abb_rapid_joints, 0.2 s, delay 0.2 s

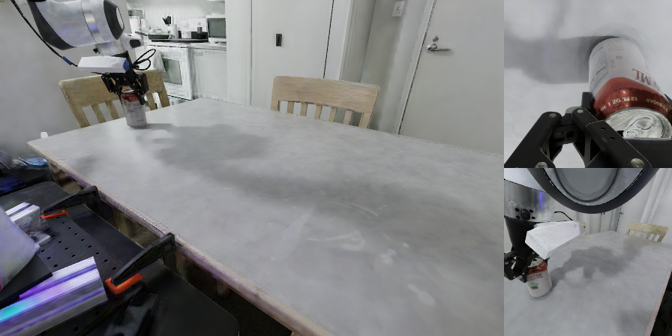R joints 37 33 4 -112 -17 161 25, 510 447 83, 23 12 -97, -47 88 0, 67. Camera 26 -421 308, 71 53 -47, 60 -80 0
MoveAbsJ [37.1,33.2,3.8,-112.4,-17.0,160.8,25.5], vmax, fine, tool0;
g_MoveTo 67.0;

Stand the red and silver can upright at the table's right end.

MoveAbsJ [36.6,30.6,4.5,-113.3,-16.3,159.0,24.9], vmax, fine, tool0;
g_MoveTo 66.0;
